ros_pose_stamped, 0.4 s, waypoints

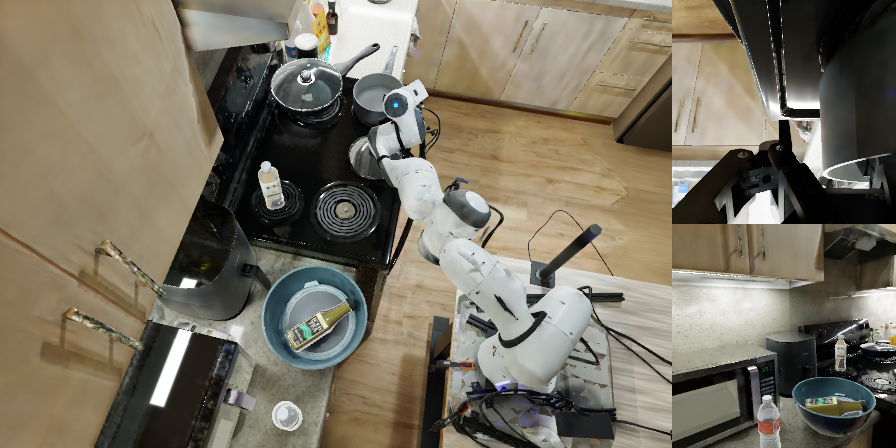R 401 -827 70, -8 -71 -70, 100 -9 -2, 44. Camera 425 314 1290, 9 -44 -89, -98 -19 -1
pose: {position: {x: 0.4005, y: -0.8269, z: 0.0703}, orientation: {x: 0.678, y: 0.624, z: -0.294, w: 0.253}}
gripper: {position: 0.0444}

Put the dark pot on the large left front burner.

pose: {position: {x: 0.4070, y: -0.8339, z: 0.0657}, orientation: {x: 0.679, y: 0.623, z: -0.286, w: 0.264}}
gripper: {position: 0.0438}
